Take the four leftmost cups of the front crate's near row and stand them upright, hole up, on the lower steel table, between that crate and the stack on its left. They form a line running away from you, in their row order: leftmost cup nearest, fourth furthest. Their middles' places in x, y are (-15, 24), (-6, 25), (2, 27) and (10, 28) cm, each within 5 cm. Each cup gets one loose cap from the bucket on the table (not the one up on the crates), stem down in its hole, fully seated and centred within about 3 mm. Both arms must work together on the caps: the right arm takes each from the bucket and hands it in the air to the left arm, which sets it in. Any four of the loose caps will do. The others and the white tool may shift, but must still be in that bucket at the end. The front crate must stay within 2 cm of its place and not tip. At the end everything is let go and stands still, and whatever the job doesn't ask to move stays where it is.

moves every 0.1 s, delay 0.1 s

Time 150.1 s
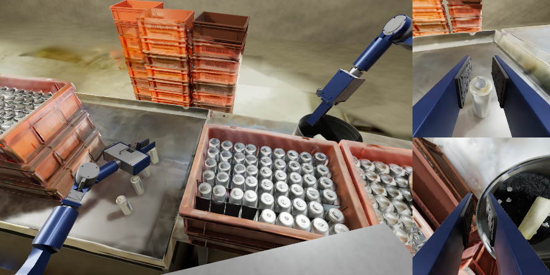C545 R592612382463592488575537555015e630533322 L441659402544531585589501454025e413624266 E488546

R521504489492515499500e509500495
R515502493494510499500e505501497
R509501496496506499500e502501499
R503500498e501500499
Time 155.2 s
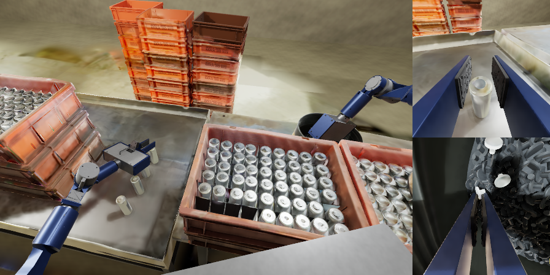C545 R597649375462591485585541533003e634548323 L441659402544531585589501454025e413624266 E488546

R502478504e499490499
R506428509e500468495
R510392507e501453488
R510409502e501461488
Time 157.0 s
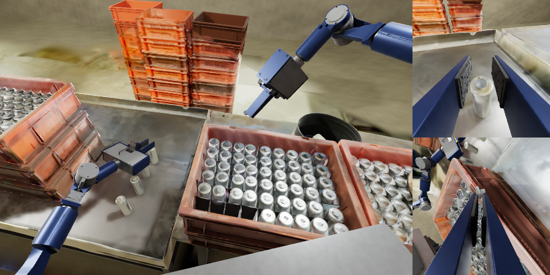C545 R524592369440576476562564546003e612533330 L440660402544531585589501454025e413624266 E488546

R423464446495491510500e467500506
R414455430491490511500e461500505
R438465441493491508500e470500503
R477487477498497503500e489500501
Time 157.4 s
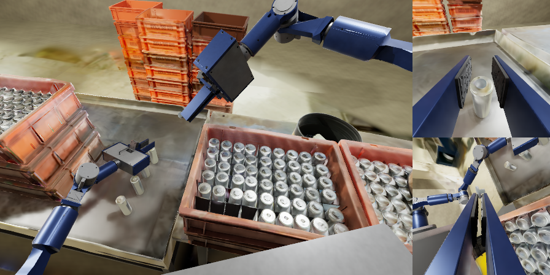C545 R486574342433561459542578547003e596532333 L440660402543531585589501454025e413624265 E488546

R496498496
hold
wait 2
L502492500501501499500e498500500
L506470500505505498500e493500501
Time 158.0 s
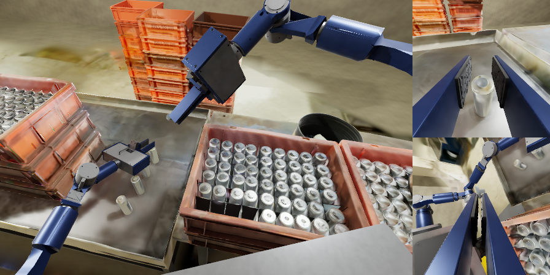C545 R483572339432560457540579547003e594532333 L440659402544530585589501454025e413624266 E488546

L514442497510510497500e487499502
L522416489514516496500e481498503
L532399474517521496500e477496504
L540388454521526497500e474495504
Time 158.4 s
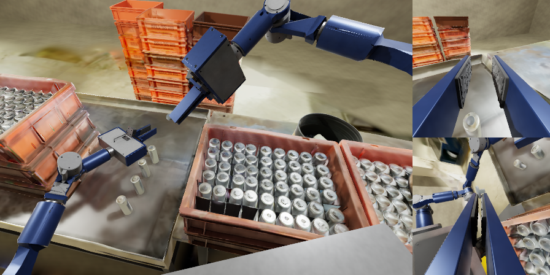C545 R483572339432560457540579547003e594532333 L449630398561514578579505438025e407624266 E488546

L545390433524529499500e474494504
L544403415524531501500e474494503
L539419403523531502500e475493503
L530440405520527503500e479494502
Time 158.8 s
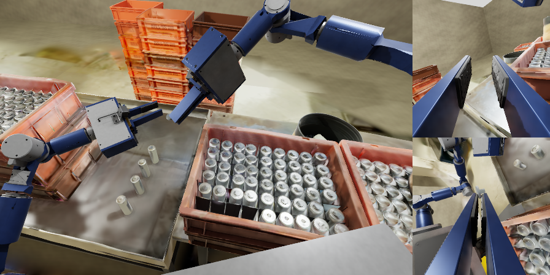C545 R483572339432560457540579547003e594532333 L468586368589492545545531416025e396621267 E488546

L520461422516521503500e484495501
L510480452509513502500e491496501
L503494482503505501500e497498501
L501499497
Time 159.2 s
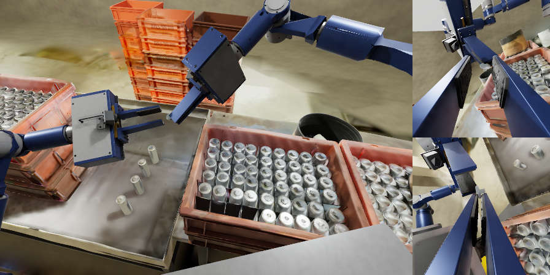C545 R483572339432560457540579547003e594532333 L475571340598488518522548415025e391620268 E488546

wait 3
L501500500
L503500500
L504499500
L505499500
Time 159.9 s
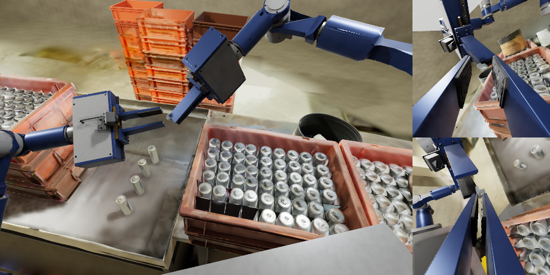C545 R483572339432560457540579547003e594532333 L476571340598489518521549415025e391620268 E488546

L505499499
L504499499
L504500500
L505500500
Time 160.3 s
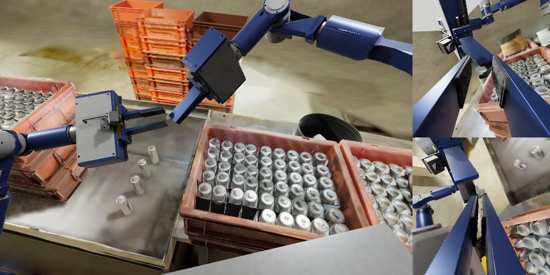C545 R483572339432560457540579547003e594532333 L478571340598489518521549415025e391620268 E488546

L504499500
hold
hold
hold
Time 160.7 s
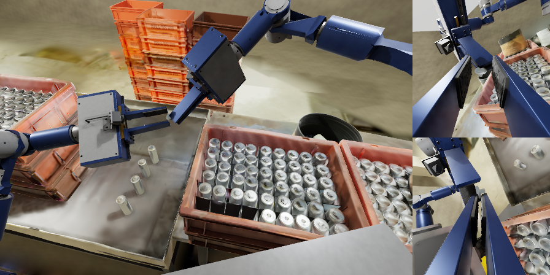C545 R483572339432560457540579547003e594532333 L479571340598489518521549415025e392620268 E488546

hold
L502499500
L503499500
L504498501500499499500
L503499501
hold
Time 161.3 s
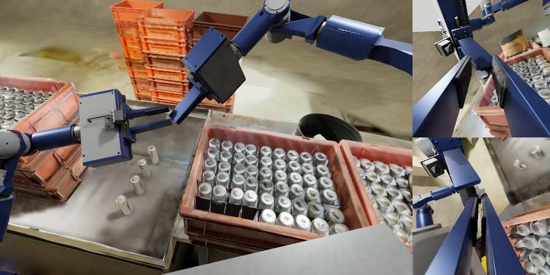C545 R483572339432560457540579547003e594532333 L480570340598488519522549415025e393620269 E488546

hold
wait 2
L500500500500500500495
L500500500500500500495
L500500500500500500492
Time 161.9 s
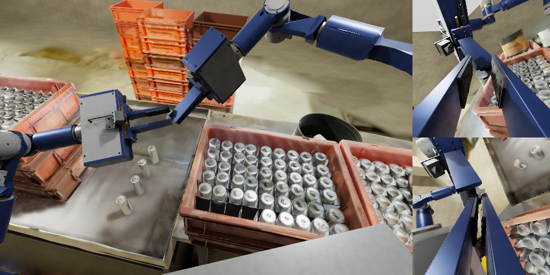C545 R483572339432560457540579547003e594532333 L481570340598488519522549415022e393620268 E488546

L500500500500500500492
L500500500500500500492
L500500500500500500494
L500500500500500500494
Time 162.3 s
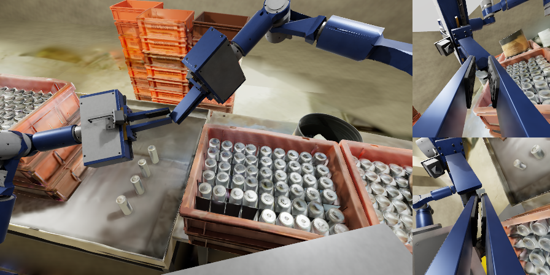C545 R483572339432560457540579547003e594532333 L481570340598488519522549415014e393620268 E488546

L500500500500500500495
L500500500500500500495
L500500500500500500506
hold
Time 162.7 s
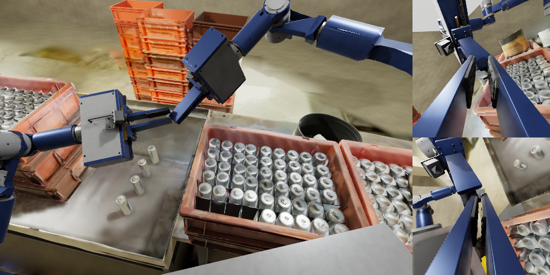C545 R483572339432560457540579547003e594532333 L481570340598488519522549415014e393620268 E488546

hold
hold
R501500500500500500514
R501499500500500500506
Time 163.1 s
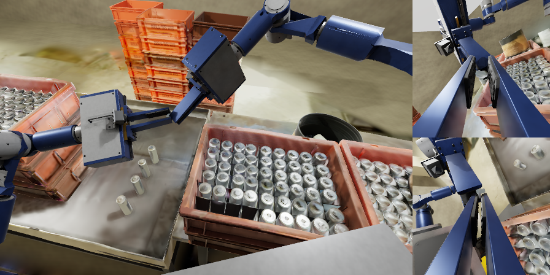C545 R483572339432560457540579547007e594532333 L481570340598488519522549415014e393620268 E488546

R501498501 L498500499
R502498501e501509503 L497500499
R503498502e502510503 L496500500
R503498502 L496500499
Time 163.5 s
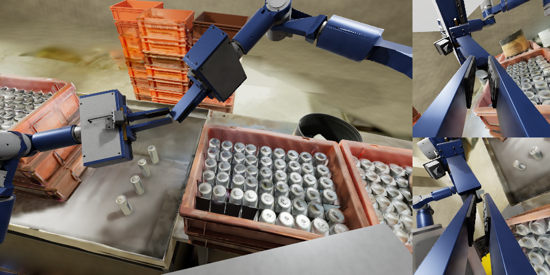C545 R483572339432560458541578547008e594534334 L480570340597488519522549415014e393620268 E488546

R503498502 L496500499
R503498502 L496501499
R502498501 L497501500
hold
